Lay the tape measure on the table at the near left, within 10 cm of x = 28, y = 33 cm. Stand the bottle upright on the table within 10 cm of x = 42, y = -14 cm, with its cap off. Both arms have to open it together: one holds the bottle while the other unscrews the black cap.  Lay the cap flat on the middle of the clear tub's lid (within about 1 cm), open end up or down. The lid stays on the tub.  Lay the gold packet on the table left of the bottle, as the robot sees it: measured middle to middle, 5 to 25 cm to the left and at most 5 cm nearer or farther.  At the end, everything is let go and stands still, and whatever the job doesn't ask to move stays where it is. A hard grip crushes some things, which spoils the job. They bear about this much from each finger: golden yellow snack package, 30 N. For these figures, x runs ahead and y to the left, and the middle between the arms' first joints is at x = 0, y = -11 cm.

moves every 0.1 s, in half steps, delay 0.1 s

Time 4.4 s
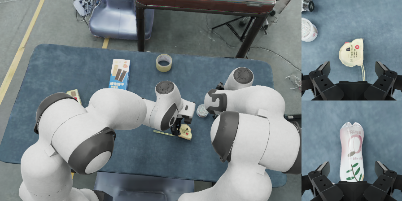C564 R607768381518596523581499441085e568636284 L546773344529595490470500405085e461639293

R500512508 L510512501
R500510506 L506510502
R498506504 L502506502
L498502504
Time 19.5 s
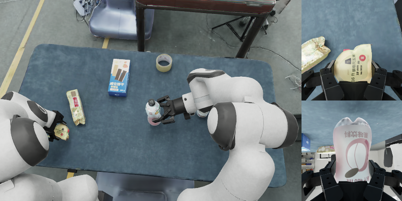C564 R510767356407535486514495401060e570646299 L400777339530595495472504404061e424629277

R481506515509504514490 L445546491490504499490
R487504521511502511490 L464548492490504499490
R489494527512502509490 L474542495492502500490
R490490533514502509490 L480538499494502500490
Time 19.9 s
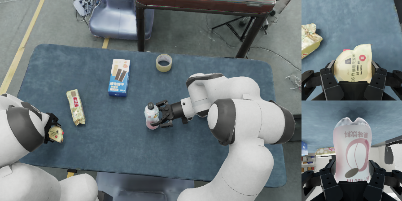C564 R508773354407532485513493401060e571649302 L395783338530595492471502404061e420631284

R490488533514502509490 L484532501
R492488532514502509490 L488526501
R492488530512502507490 L490524503
R492488530512502507490 L492524502
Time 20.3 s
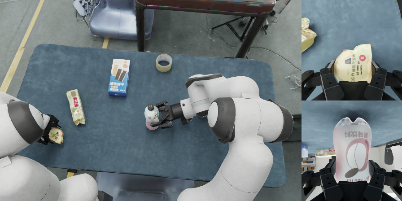C564 R508775355406532485513494401060e572651303 L394787338530595491470501405061e418633288

R492492530512502507490 L492524502
R492494530512502507490 L494522504
R492494530512502507490 L494518504
R491494528512502507490 L496512504
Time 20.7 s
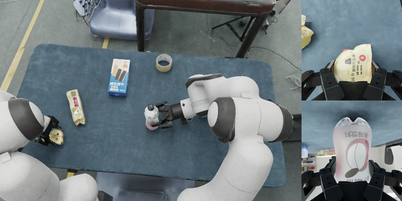C564 R508775355406532485513494401060e572651304 L393789338530595491470501405061e417634290

R491492528512502507490 L496508504
R491492528512502507490 L496504504
R491492528512502507490 L494504504
R491492528512502507490 L494504504
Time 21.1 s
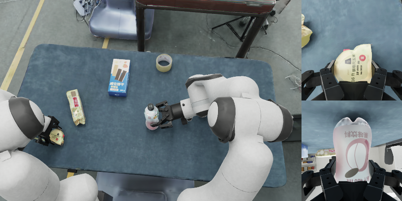C564 R508775355406532485513494401060e572651304 L393790338530595491470501405061e417635291

R491494526510504507490 L496504504
R495494520508504506490 L498504502
R499494512
R500494504
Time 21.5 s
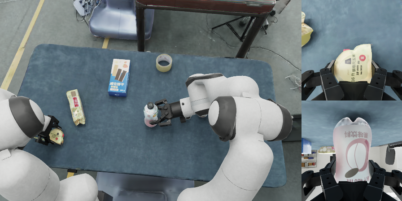C564 R507775358405530488512499401060e573653305 L393791338529595491470500405061e417635292

R502494500
R500494498
R500494496
R500494496
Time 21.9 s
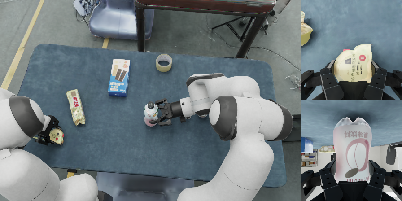C564 R507775359405529489512500401060e574653305 L393791338530595491470500405061e417635292

R500494496
R500494496
R500494496
R500494496
R500494496
R500494496
R500494496
R500494496
R500494494
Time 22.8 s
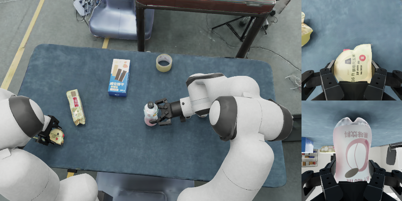C564 R507775359405529489512501401060e574653305 L393791338530595491470500405061e417635292

R500496494
R500496494
R500498496
hold
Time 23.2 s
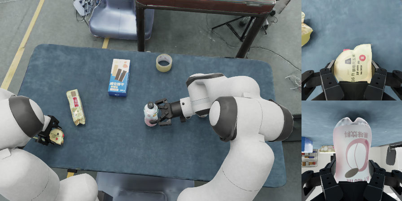C564 R507774358405530489512501401060e573652305 L393791338530595491470500405061e417635292

hold
hold
hold
L500498500500498500521
L500498500500498500521
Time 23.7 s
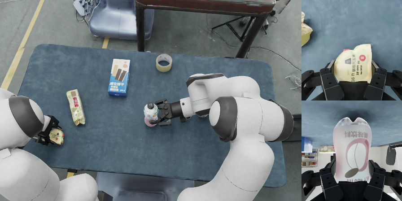C564 R507774358405530489512501401060e573652304 L393791338530595491470500405061e416635292

L500498500500500500521
L500498500500500500516
hold
hold
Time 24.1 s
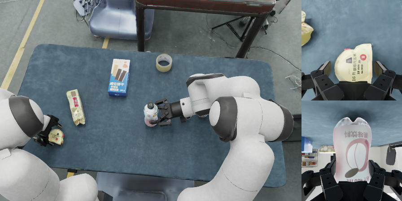C564 R507774358405530489512501401060e573652304 L393790339530595491470500404082e417635292

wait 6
R500504502 L494476498
R500510502 L486450501
R500510502 L483426513502506504500
R500510502 L481408525504514506500
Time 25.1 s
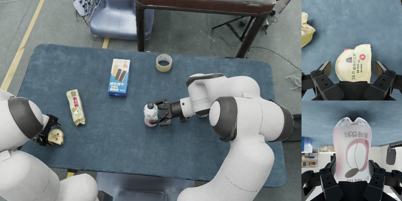C564 R507774358405530489512500401060e573652304 L392788339531595491471500404082e417634290

R500510502 L486412531504516506500
R500510502 L502434544505528510500
R500510502 L515458553507538514500
R498510502 L529482563507546516500
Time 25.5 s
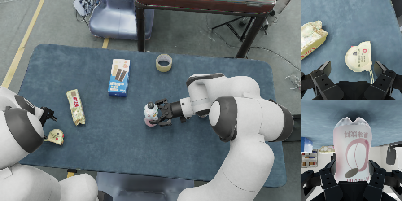C564 R507774358405530489512500401060e573652305 L391775343528596492464503407082e421630281

R498508502 L540498570507550516500
R498506504 L540506576509554516500
R500504504 L536510578511554515500
R500504504 L532514578511556515500
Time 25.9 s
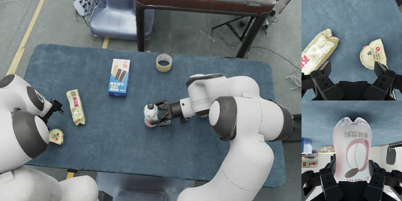C564 R507775358405530489512500401060e573653305 L398771352521597491445504417082e424630281

R500504504 L528518579511556515500
R500504502 L528520581511556517500
L530522583511556517500
L519524565509542512500
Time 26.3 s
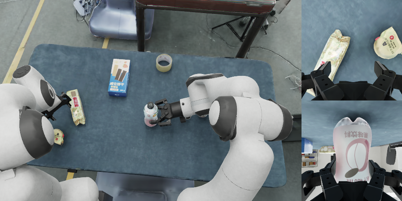C564 R507775358405529489512500401060e573653305 L404770363511599493424504435082e426631283

L519522561508540510500
L515522557507538510500
L515520557507538512500
L512520547505530510500
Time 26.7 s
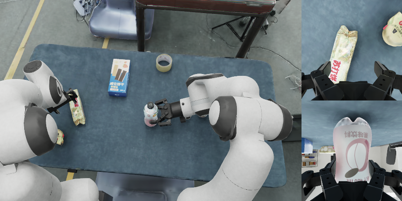C564 R507775358405529489512500401060e573653305 L407771369507600495416503446082e427631286

L512520545504528508500
L510520542504526508500
L508520540506524508500
L508520538504524508500
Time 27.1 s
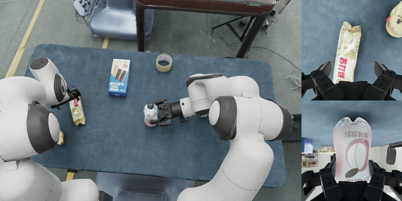C564 R507775358405529489512500401060e573653305 L409771373504600497411502454082e427632288

L510520538504524506500
L510520538504522506500
L510520538504522506500
L508520534504520506500
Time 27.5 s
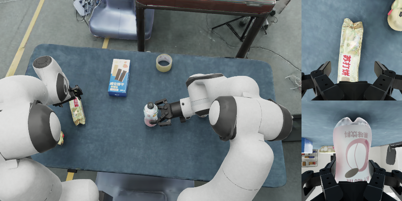C564 R507775358405529489512500401060e573653305 L411771375502600498409501460082e428632289

L505520528502516504500
L503520524502514504500
L501520522502512504500
L501520520502512504500
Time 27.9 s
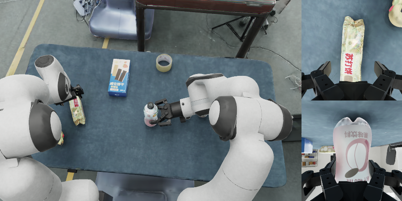C564 R507775358405529489512500401060e573653305 L412771377501600499407501462082e428633290

L501520520502510504500
L501520518500508502500
L501514514
L500508508
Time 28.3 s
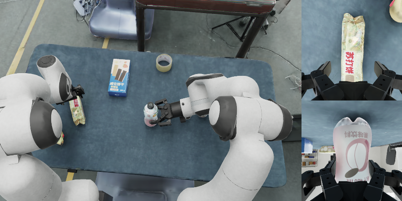C564 R507775358405529489512500401060e573653305 L412773378500600499406500466082e428634292

L498500504
L500496500
L500494496
L500494496
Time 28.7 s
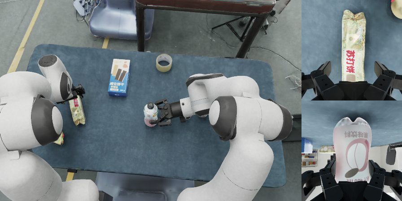C564 R507775358405529489512500401060e573653305 L412774380500600499406500467082e427634294

L500494494
L500494494
L500494494
L500494494
L500494494
L500494494
L500496494
L500498492
L500500492
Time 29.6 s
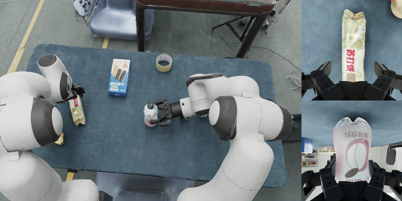C564 R507775358405529489512500401060e573653305 L412773380500600500406500467082e427634293

L500502494
hold
hold
hold
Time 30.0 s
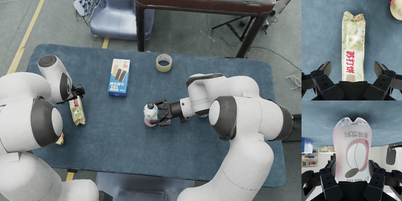C564 R507775358405529489512500401060e573653305 L412773379500600499406500467082e427634293

hold
L498520502
L498540500
L498558502
L498570504
L496574508
L497564512
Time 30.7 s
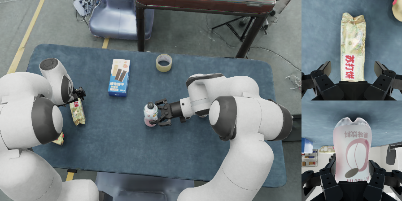C564 R507775358405529489512500401060e573653305 L412778377500600499406500467082e427635295

L497556514
L495546514
L495538516
L495536518
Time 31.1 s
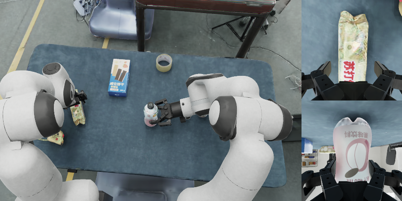C564 R507775358405529489512500401060e573653305 L412784377500600498406499467082e426638300

L495536518
L495536518
L495536518
L495532520
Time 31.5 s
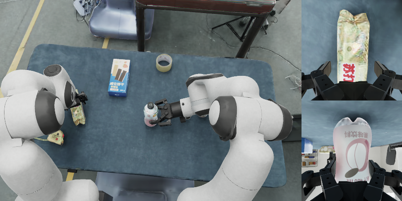C564 R507775358405529489512500401060e573653305 L412787377500600498406499467082e426639302

L495526520
L495522520
L495518520
L495518520
